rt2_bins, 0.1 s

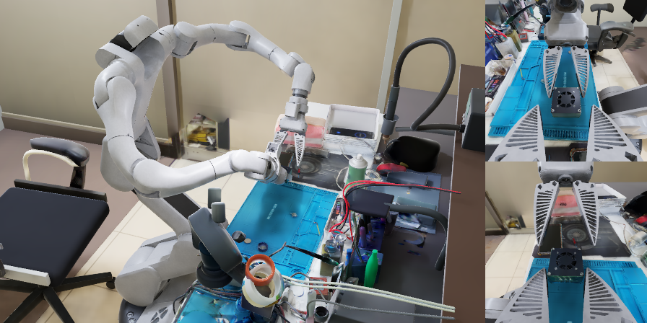R 473 76 90, 1 76 -64, 100 -1 0, 69. L 475 137 122, 0 -67 -74, -100 0 -1, 92. Camera 887 -1467 1244, -28 78 -56, 94 34 0

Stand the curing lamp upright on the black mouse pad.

0 128 128 128 128 128 128 142 128 125 125 128 128 128 58
